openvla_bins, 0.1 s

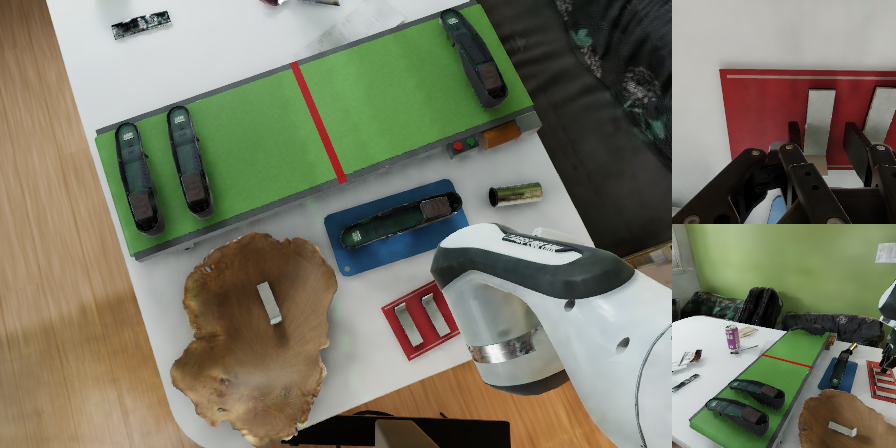R 244 106 830, -10 7 99, -89 44 -12, 38. Camera 854, 1 -24 -97

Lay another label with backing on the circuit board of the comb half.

127 128 128 128 128 128 112
